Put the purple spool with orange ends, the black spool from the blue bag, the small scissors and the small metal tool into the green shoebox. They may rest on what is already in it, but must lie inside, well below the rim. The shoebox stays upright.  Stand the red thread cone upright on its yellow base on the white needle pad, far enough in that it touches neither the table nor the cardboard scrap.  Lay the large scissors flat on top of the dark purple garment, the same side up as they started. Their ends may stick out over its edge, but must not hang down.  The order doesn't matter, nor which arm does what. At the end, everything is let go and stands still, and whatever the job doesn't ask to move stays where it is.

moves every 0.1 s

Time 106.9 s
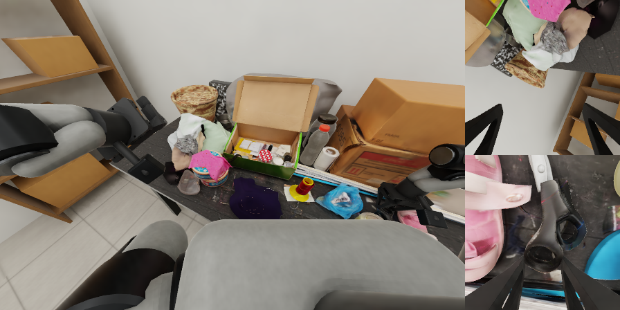C545 R643624305498599489403500523041e619520260 L451550322500561579418546465090e425575221

R505451507
R496445507
R485443506
R475457505
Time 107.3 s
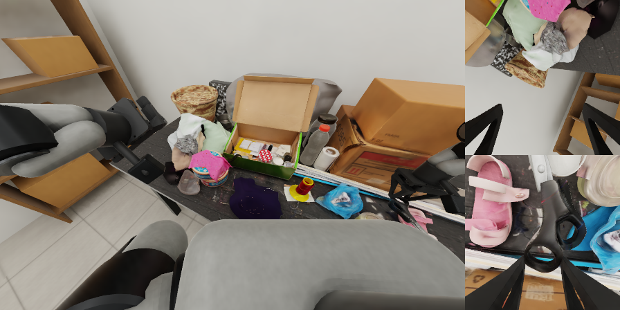C545 R639605307498599489403500524041e617513254 L451550322500561579418546465090e425575221

R471472505
R468480503
R468483503500502500490
R469482507500504500490
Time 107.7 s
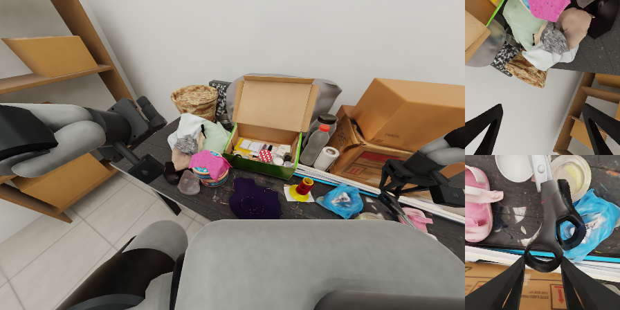C545 R626599308497599490404500527041e616509250 L451550322500561579418546465090e425575221

R470483508500504500490
R469486512501507500490
R467488516501512500490
R473489515501511499490
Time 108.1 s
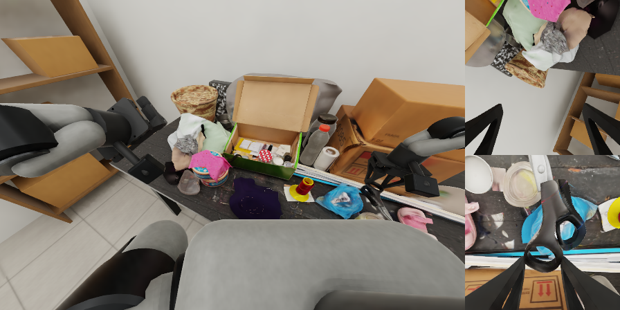C545 R614595312495599489409500541041e615508248 L451550322500561579418546465090e425575221

R473489516501510499490
R470489517501513500490
R471490516501511500490
R472490516501510500490
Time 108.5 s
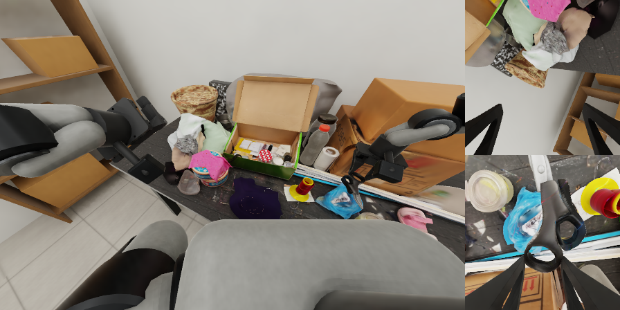C545 R604593318494599491416500555041e614507248 L451550322500561579418546465090e425575221

R470491517501513500490
R472491515501510500490
R472491515500510500490
R470492517500513500490
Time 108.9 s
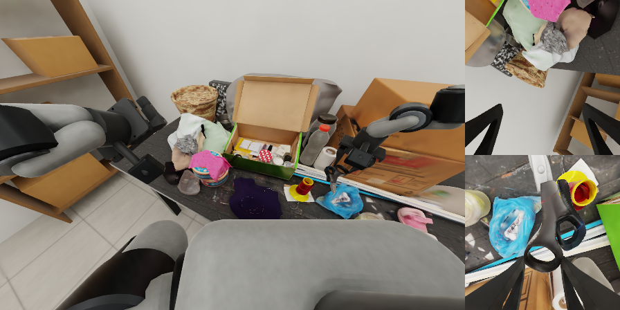C545 R593591325492599492431500572041e613506250 L451550322500561579418546465090e425575221

R471492515501510500490
R472493516501510500490
R471493519500514500490
R472493517500510500490
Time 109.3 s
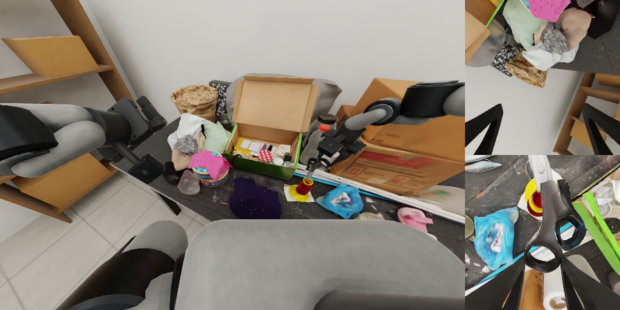C545 R582590331491599493446501584041e612506255 L451550322500561579418546465090e425575221

R471493517500509500490
R470492521501513500490
R471492519501510500490
R470493520501510500490
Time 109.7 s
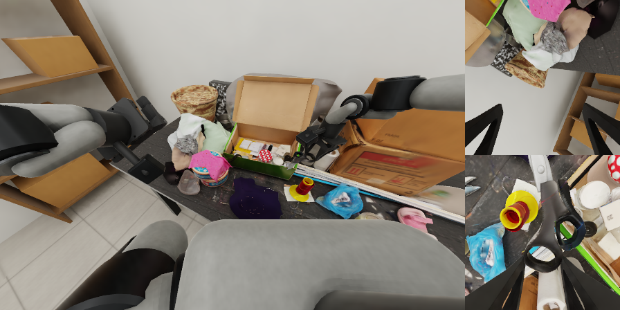C545 R573590338491599494462502593041e610505264 L451550322500561579418546465090e425575221

R470494524502513500490
R471495522502510501490
R473496521501510501490
R473497524500514501490
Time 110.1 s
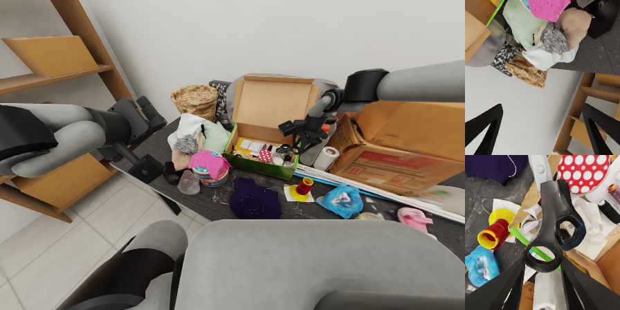C545 R564589345491599496477502597041e606505272 L451550322500561579418546465090e425575221

R473497522501511501490
R471498521501510501490e489508528
R471498523501513500490e486510530
R474498521501511501490
